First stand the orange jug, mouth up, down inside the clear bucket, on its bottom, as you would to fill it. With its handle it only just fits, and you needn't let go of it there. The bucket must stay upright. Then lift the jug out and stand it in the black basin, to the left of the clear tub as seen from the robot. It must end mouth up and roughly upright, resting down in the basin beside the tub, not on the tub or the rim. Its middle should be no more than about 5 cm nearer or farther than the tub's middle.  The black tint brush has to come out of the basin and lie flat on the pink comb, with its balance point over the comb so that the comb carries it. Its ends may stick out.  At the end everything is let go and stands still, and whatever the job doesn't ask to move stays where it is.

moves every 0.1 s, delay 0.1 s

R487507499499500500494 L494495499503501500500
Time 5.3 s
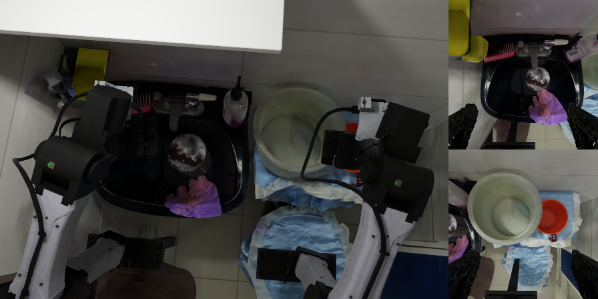C578 R567682293504590544600500492094 L454679302504588547600500492094

R473514498497499500494 L487491497506502499500
R463519497496500500500 L482487496508503499500
R464516495498502499493 L479482494511504498500
R468514494500505498493 L482479493512506497500
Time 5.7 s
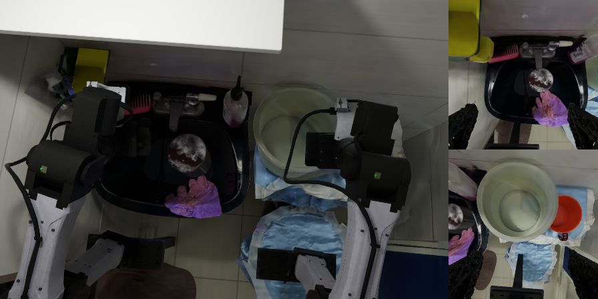C578 R554689293499592538600501499086 L449677301503586551600501493094

R469514495500506497500 L484480494512508497500
R469514496499507497493 L486481495511508498500
R470515497499507497493 L487481496511509498500
R471516497499508498500 L488481495512509498500
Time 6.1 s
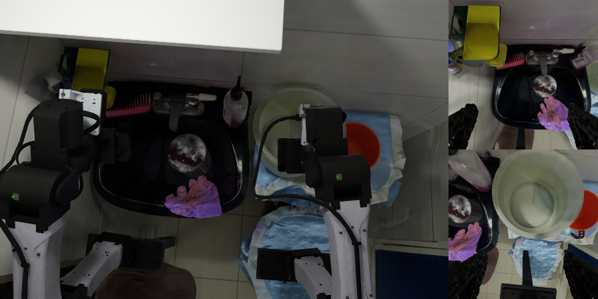C578 R541695291499594535600500501076 L442673299506581559600500491094

R470518498499507498493 L487481495512509498500
R470519499498507498493 L489480495513510498500
R469521501497507497500 L490479496513511498500
R482515502499507497500 L497484497510510498500
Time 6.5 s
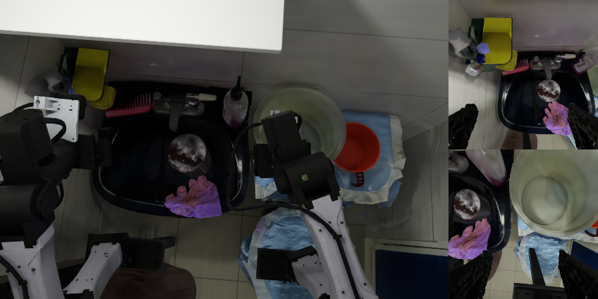C578 R528701290500595531600500502069 L434669298508575565599499489094

R481515501499507497494 L498483497511511499500
R478516500499506497494 L497481497512511498500
R470520499498505497500 L491478495514509498500
R467524499497504497493 L498480496512509499500
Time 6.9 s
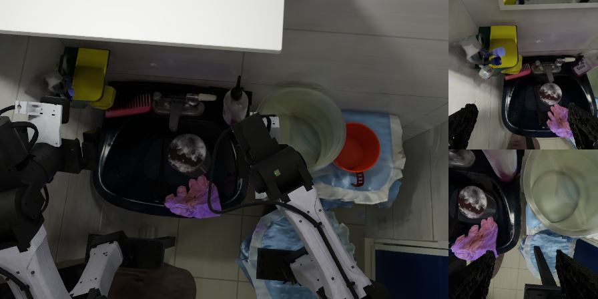C578 R518706289500596528600499501064 L429666297511571569599498486094

R468523499497505497493 L507483497510510500500
R468522500497505497500 L512485498508509500500
R467521500498505497493 L510487498507506500500
R466519501498504498493 L507487498506504500500
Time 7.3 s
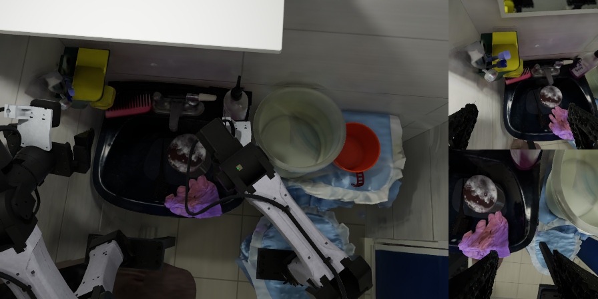C578 R506715287502598521600497502054 L429665297515569571598498481094

R465515502500504499500 L506488498506504500500
R463513503500504499493 L505489498505503501500
R462513503500504499493 L503491499504502501500
R461515502499503499500 L501493500
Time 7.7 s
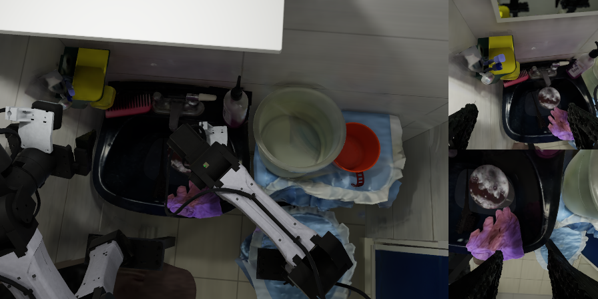C578 R494722287503598518600496502044 L430663296517566573598499478094

R463518502498503499493 L500496501
R463519502498503500493
R463520501497503500500
R463522501496502500493
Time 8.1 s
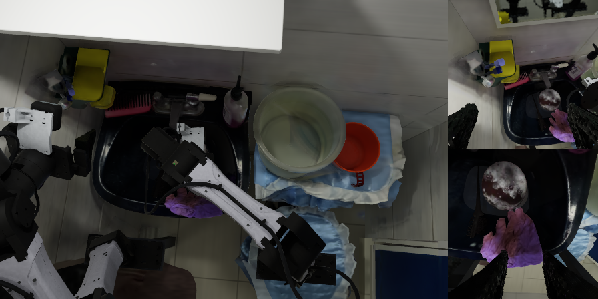C578 R481729288504599516600495502038 L431662296518565574597500477094

R463525501496502500493
R465527501495501500500
R467529501495501500500
R468530502495501501500
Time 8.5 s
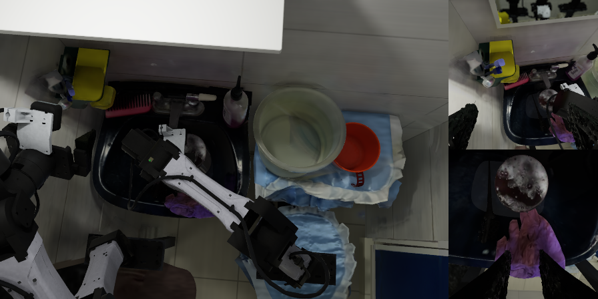C578 R470739289505599512600495503031 L431662296518565574597500477094

R469531502496501501500 L499502501
R471533503496501500500 L499502501
R472535504496501500500
R475534504496501500500 L499502501
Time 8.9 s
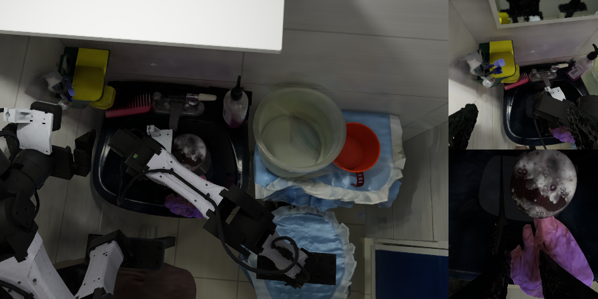C578 R461750291504599509600495504031 L431662296518565574597500477094

R483524501497501500500
R487520501497501500495
R488517501498501500495
R488518501
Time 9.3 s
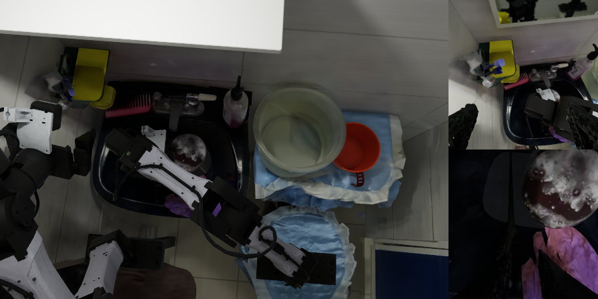C578 R456757293503600508600496504027 L431662297518565574597499477094

R491518500497501499500
R493516498497501498500
R493512498497501499500
R496511497497501498500
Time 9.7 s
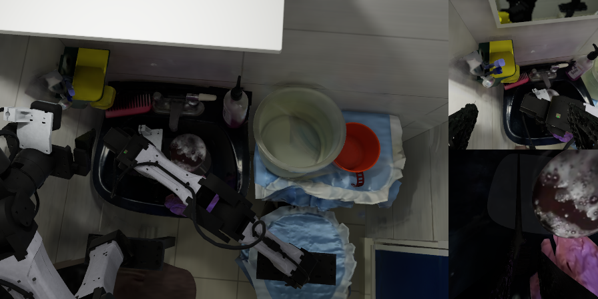C578 R454762295503600507600497504027 L431662297518565574597499477094

R497510497497501498500
R497511497497501498500
R498511496497501498500
R499509496497501498500
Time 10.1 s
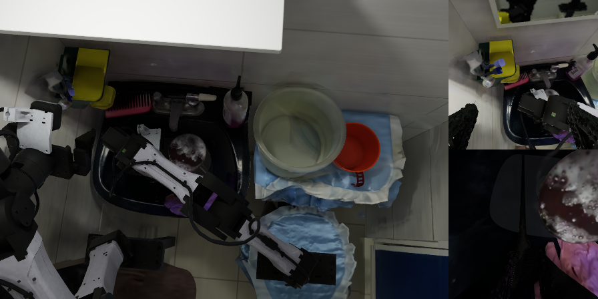C578 R452764295503600506600497504027 L431662297518565574597500477094

R499506496497501498500
R500504496
R501504495498501498500
R503504494498501497500
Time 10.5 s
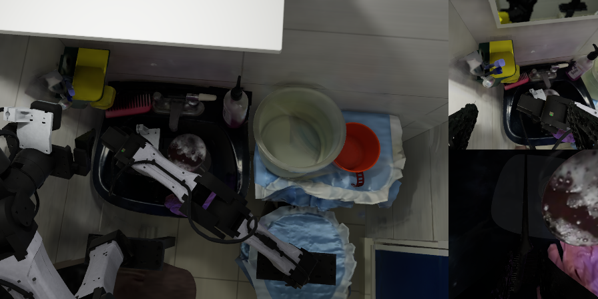C578 R451765296503600506600497504027 L431662297518565574597500477094

R503504494497501497500
R503504494498501498500
R504503494498500497500
R505501494498500497500
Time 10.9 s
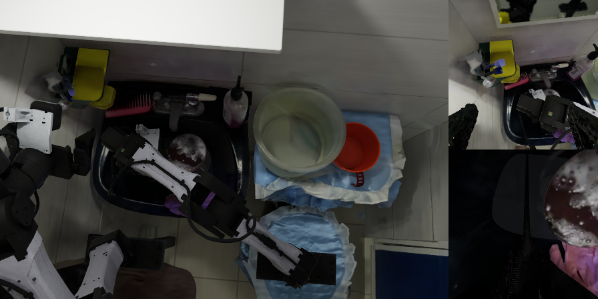C578 R451766296503600506600497503027 L431662297517565574597500477094

R505501495498500497500
R504501497
R502500499
hold
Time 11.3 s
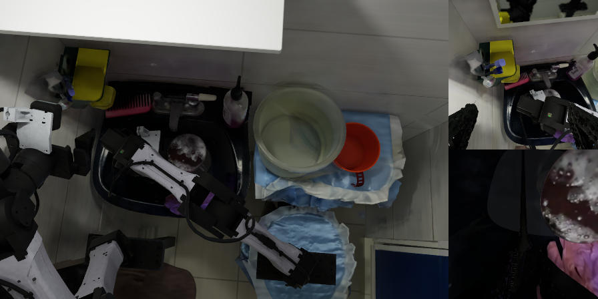C578 R452766294505600504600495503027 L430662297517565574597500477094

hold
hold
hold
hold
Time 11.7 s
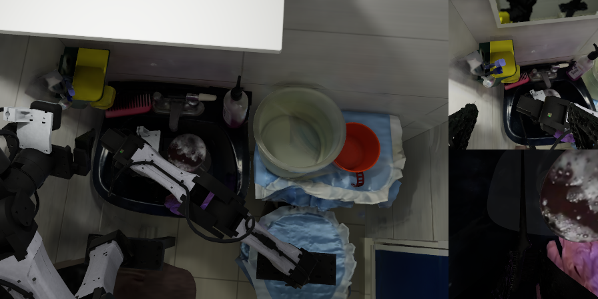C578 R452766294505600504600495503027 L430662297517565574597500477094

R500512502501500501500
R499522503
R499529504502500501500
R500532504503501501500
R500526504503501501500
R498520506504501502500
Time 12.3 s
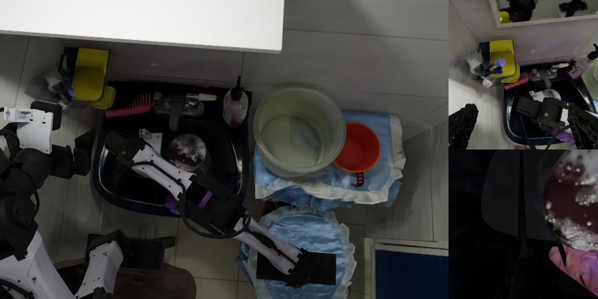C578 R453772294506600504600494503027 L430662297517565574597500477094

R496516507504500502500
R498516506503500501500
R500514505
R500513505503500501500
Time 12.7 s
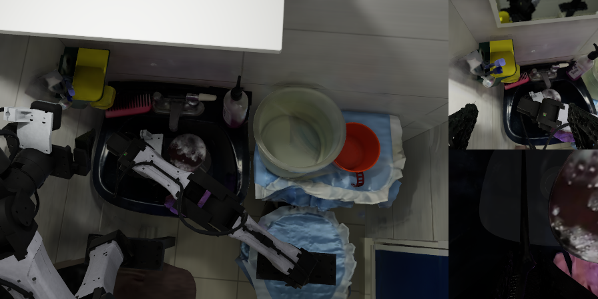C578 R452776294506600504600494502027 L430662297517565574597500477094

R499512506504500502500
R499513506504500502500
R500514506503500501500
R500511506
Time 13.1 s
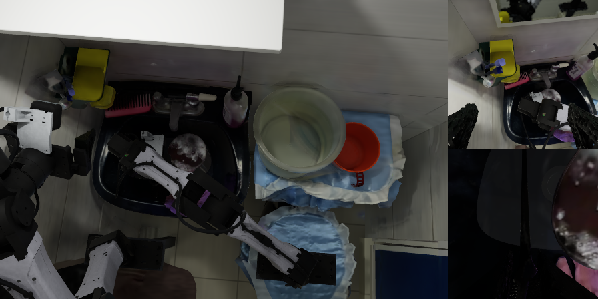C578 R452779294505600505600495502027 L430662297517565574597500477094

R501509505
R500506506503500501500
R499504506503500501500
R500504506503500501500
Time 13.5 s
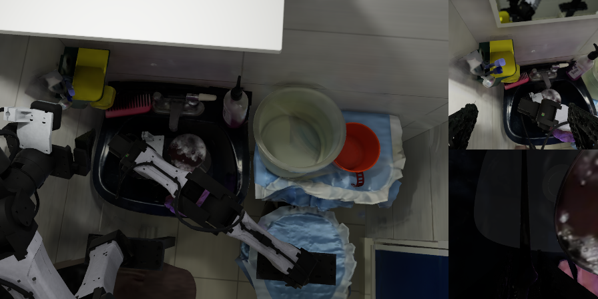C578 R452780294505600504600494502027 L430662297517565574597500477094

R500504506503500501500
R501504505
R502503504
R502501503
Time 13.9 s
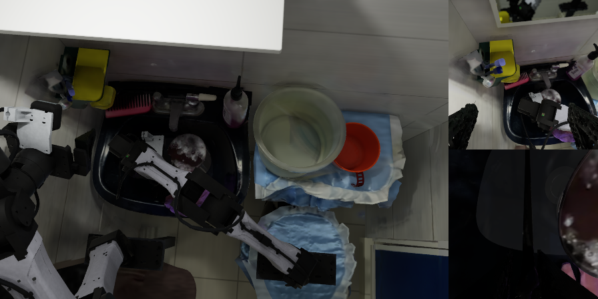C578 R452781295504600505600496502027 L430662297517565574597500477094

R501500503
R501500502
hold
hold
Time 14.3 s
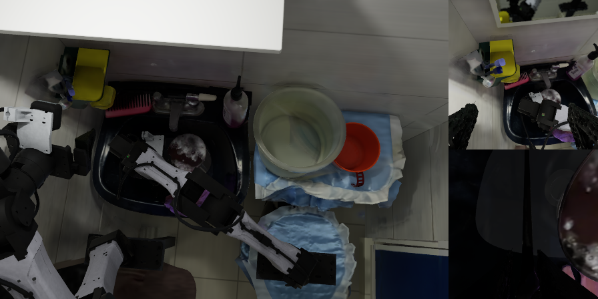C578 R452781295504600507600496502027 L430662297517565574597500477094

hold
hold
R500499499500500500473
R500499499500500500473
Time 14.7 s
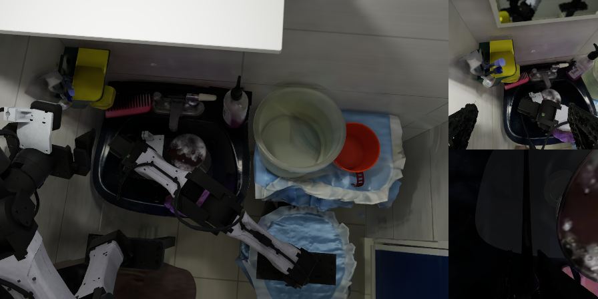C578 R452781295504600507600495502012 L430662297517565574597500477094

R501500499500500500489
R501500500500500500489
R500499500500500500489
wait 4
R498476500502494500490
R495452501505488500490
R494441502508482500490
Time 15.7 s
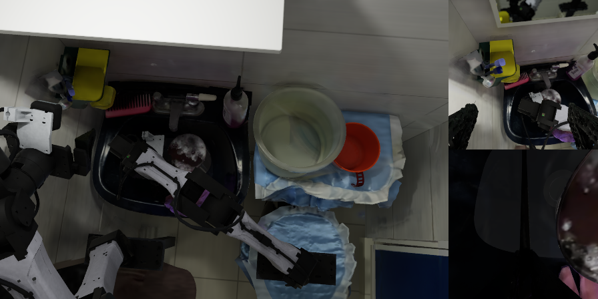C578 R452781296505600508600494505012 L430662297517565574597500477094

R491431502511477501490
R490434501512474502490
R493444500512473500490
R494452501512473500490
